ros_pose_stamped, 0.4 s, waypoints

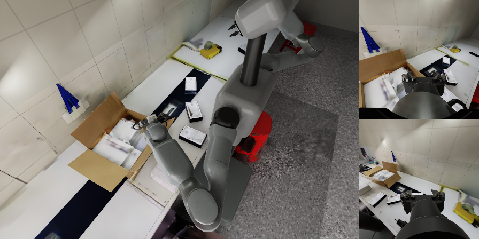R 305 -571 503, 72 38 -58, 49 -87 2, 89. L 390 224 343, 61 -57 -55, -64 -77 9, 89. Camera -89 692 1163, 33 -51 -79, -84 -54 0
right_pose: {position: {x: 0.3046, y: -0.5710, z: 0.5030}, orientation: {x: -0.860, y: -0.228, z: -0.444, w: 0.104}}
right_gripper: {position: 0.0894}
left_pose: {position: {x: 0.3899, y: 0.2238, z: 0.3432}, orientation: {x: 0.834, y: -0.279, z: 0.433, w: 0.198}}
left_gripper: {position: 0.0894}

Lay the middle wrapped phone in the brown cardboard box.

left_pose: {position: {x: 0.3327, y: 0.0644, z: 0.3023}, orientation: {x: 0.834, y: -0.308, z: 0.351, w: 0.294}}
